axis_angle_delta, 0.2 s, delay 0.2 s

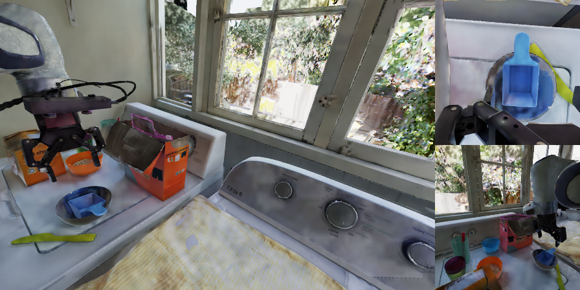R 306 106 153, 5 -30 -95, -99 -16 0, 88. Camera 248 -375 430, 70 59 -40, 67 -73 12

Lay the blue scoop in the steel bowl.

done
